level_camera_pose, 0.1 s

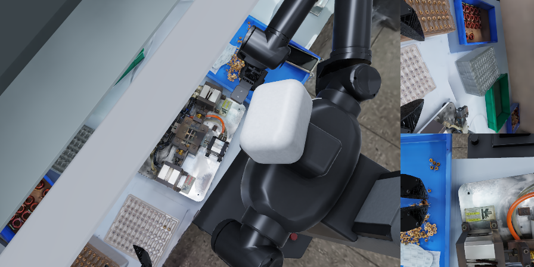R 180 1155 461, 0 100 9, -85 -5 53, 9. L -246 1039 -129, -46 58 67, 82 -1 57, 92. Camera 1288, 0 97 23, 100 0 0
R545789365500600509415495553009 L438760218454558567582499557092

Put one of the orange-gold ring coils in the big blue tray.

R554798368509599508417503556000
